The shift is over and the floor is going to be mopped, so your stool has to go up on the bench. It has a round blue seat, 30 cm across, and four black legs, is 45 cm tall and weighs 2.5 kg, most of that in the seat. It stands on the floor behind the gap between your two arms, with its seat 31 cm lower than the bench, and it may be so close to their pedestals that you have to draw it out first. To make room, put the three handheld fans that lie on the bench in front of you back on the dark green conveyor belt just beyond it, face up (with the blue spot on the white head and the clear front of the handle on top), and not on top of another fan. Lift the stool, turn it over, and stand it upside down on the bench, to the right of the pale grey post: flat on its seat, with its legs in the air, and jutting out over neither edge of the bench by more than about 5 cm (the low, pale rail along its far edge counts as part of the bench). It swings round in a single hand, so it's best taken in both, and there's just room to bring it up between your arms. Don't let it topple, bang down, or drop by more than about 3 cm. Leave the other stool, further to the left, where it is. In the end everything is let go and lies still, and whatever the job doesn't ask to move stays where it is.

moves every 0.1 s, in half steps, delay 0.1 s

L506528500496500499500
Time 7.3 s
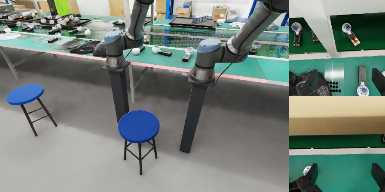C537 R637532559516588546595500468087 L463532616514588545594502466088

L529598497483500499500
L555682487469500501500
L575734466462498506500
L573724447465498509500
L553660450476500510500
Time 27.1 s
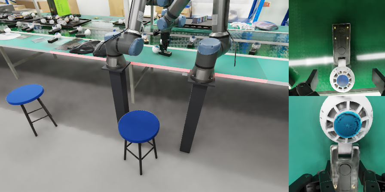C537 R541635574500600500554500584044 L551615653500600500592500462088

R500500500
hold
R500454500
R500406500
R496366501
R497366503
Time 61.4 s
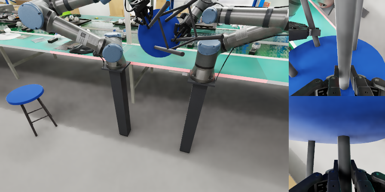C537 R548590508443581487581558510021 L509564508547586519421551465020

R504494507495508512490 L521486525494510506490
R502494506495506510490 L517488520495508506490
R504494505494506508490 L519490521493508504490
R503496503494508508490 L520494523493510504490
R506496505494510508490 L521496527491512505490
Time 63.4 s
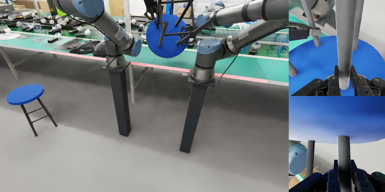C537 R556594512429568484569565468021 L523567531536591480408532479020

R499498509489508504490 L512512525487508500490
R499498509489506504490 L512514525487508500490
R497500511490506503490 L512514524487508500490
R499500511490506503490 L512514525487508500490
R497498511489508504490 L512514525487508500490
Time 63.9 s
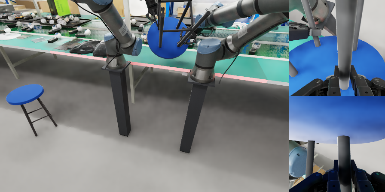C537 R556596513427566482566561457021 L526571537533589468406529482020

R499496509492506502490 L510508518491504499490
R497496509492504502490 L509510516491504499490
R497498509492504502490 L509512516489504499490
R497500511490506503490 L512518524487506500490
R498498513490506503490 L512516524487506500490
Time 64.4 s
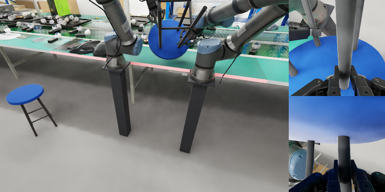C537 R557597514426565480564558449021 L527574541532586460405527483020

R499498515490506503490 L512516524487506500490
R498498513489506504490 L512516524487506500490
R497498511493504504490 L509512516489504499490
R497498511492504502490 L507512517489504499490
R498498513492504502490 L508514518489504499490
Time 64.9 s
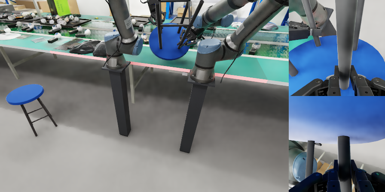C537 R557599516425562478561553442021 L529578546529582451404525485020

R498500513489506504490 L511520522487506500490
R498500513489506504490 L511520522488506502490
R497500516490506503490 L511520522488506502490
R497500516490506503490 L509518522488506502490
R496500514492504502490 L507516517489504499490
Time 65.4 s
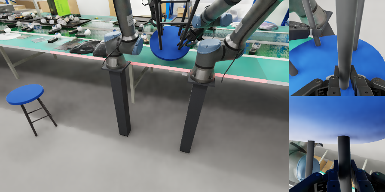C537 R557600518424560475559548434021 L531582551526577442404523487020

R497500516491504505490 L507516517489504499490
R499500515490504503490 L510518518487504500490
R499502517489506504490 L510522520486506502490
R497502516490506503490 L510522518486504502490
R497502518490506503490 L508522518488504502490
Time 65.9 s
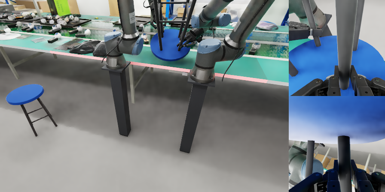C537 R558602520422556473556542428021 L532587556524572435403521488020

R497502518490506503490 L510520518487504500490
R497500518490504503490 L510518518487506500490
R497502516491504505490 L509520516488506502490
R497502518491504505490 L509522516488504502490
R497504518491506505490 L509524516488504502490
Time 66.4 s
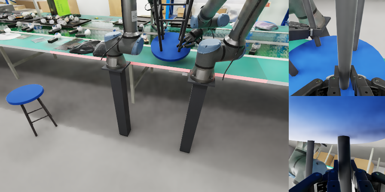C537 R558604522420553470552536423021 L534592560520566427402519490020

R498504520491504505490 L507524517488504502490
R498504520491504505490 L507522517488504502490
R498504520490504503490 L507524517488504502490
R497504518490506503490 L509524516488504502490
R498500513495504504490 L507514510490504503490
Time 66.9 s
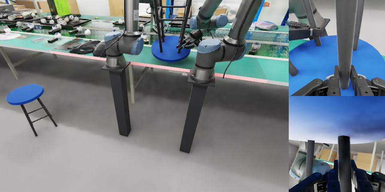C537 R558606525419549469549529418021 L536597565517559421402517491020

R499502515495504504490 L507514508492504502490
R499506515493502504490 L505518509490504503490
R499510517489504506490 L506528513489504504490
R499510517491504505490 L506526513487504504490
R499508517491504505490 L508526512489504504490
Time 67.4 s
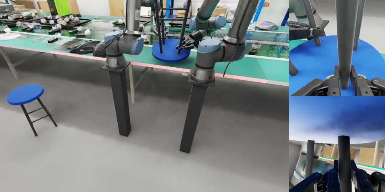C537 R558608527417544467547524415021 L537602568514554417401514493020

R498510520491504505490 L506526513489504504490
R499510517491504505490 L508526512489504504490
R499508515493504504490 L505520509490502501490
R500508513495502504490 L506518505492502502490
R498510513495502506490 L503518503492500502490
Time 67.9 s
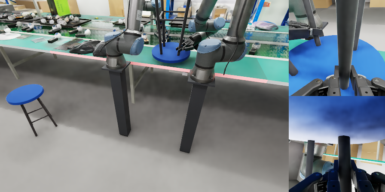C537 R558611529415540466544518412021 L539608571511547412401511494020

R500510513495502506490 L506520505493502504490
R498508513495502506490 L503518503492500502490
R500508513 L505516503494502502490
R497508511497502503490 L503514501494500502490
R499506511 L504512501494500502490
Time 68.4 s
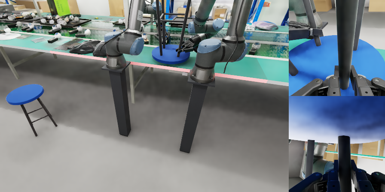C537 R559614531414536465543515411021 L539612572509543410401509494020

R499504511499502503490 L502512499495500504490
R499504511499502504490 L503510501
R499504511 L502510499496502501490
R497504509499500503490 L502508499496502501490
R499502509 L502508499
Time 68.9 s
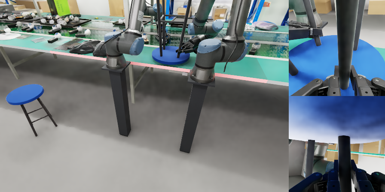C537 R559616531413534464542514410021 L540615573508541409400508495020

R499502509499500503490 L501506497
R498502507 L503504497496500501490
R499502509 L504504499
R499502509 L502504499
R499502509501502502490 L501504497
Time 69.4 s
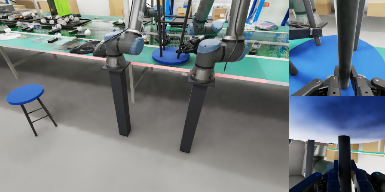C537 R559617532413533464542513410021 L540617574508540409400507495020

R498502507 L501504497496500501490
R498500507499502503490 L501504497
R499500509 L502504499
R499500509 L502504499
R499502509 L502504499498500501490
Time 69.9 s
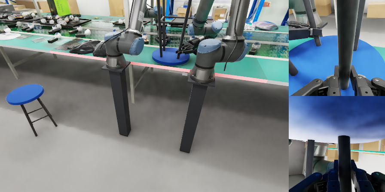C537 R559618532413532463542511410021 L540618574507538408400506495020

R499502509501502502490 L502504499
R499502509 L502506499496500501490
R499500509 L502504499
R498498507
R498498507
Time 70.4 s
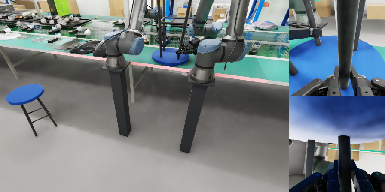C537 R559618532412531464541511410021 L540619574507537407400505494020

R498498507
R498498507
R498498507
R498498507
R498498507
R498498507
R498500507
R498500507 L501500497
R498500507 L501502497
R498500507 L501502497
R498500507 L501502497
R498500507 L501502497
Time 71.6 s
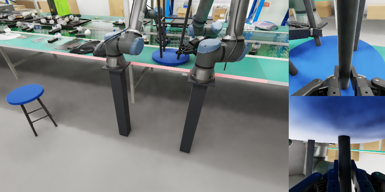C537 R559619532412531464541511410021 L540619574507537407400505494020

R497500505 L501502497
R497502505 L501502497
R497502505 L501502497
R498500507 L501502497
R498500507 L501502497
R497500505 L503502495
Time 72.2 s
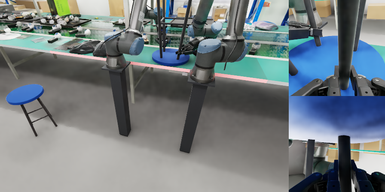C537 R559619532412531464541511410021 L540620574507537407400505494020

R497502505 L503502495
R500500500500500500490 L500500500
R500500500 L500500500
R504496499
hold
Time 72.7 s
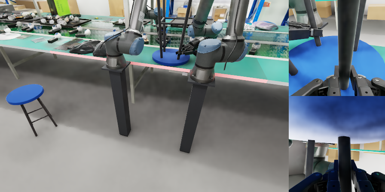C537 R559619532412531464541511409021 L541620574507537407400505494020

hold
hold
hold
R500500500500500500532 L498500501500500500533
R500500500500500500532 L498500501500500500533
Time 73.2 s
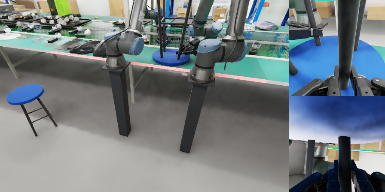C537 R560619532412531464541511409021 L541620574507537407400505494020

R500500500500500500532 L498500501500500500533
R500500500500500500524 L498500501500500500525
R500500500500500500512 L500500500500500500512
hold
hold
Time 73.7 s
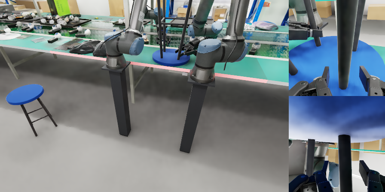C537 R560619532412531464541510409053 L540620574508537407400505494053

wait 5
R515488508500500500508 L499488517500500500509
R530474514500500500508 L496474533500500500509
R551456522502500499508 L495458556500500500509
R560448525 L493450565
R565446527 L493448571
R561448527 L492450568
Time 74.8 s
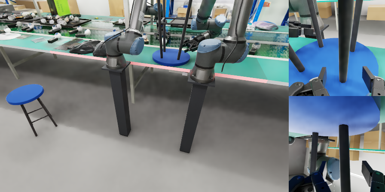C537 R569611536412531464541511409061 L540612584507537407400505494062

R536468514 L496470541
R514486506 L497488518
hold
hold
hold
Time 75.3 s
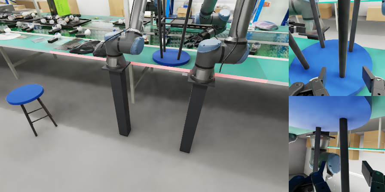C537 R575606538412532464541511409061 L539606590508537407400505494062

hold
hold
hold
hold
hold
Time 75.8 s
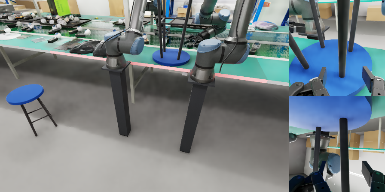C537 R575606538412532464541511409061 L539607590508537407400505494062

hold
hold
hold
hold
hold
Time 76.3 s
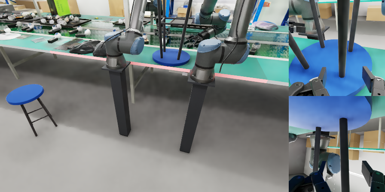C537 R575606538412532464541511409061 L539607590508537407400505494062

done
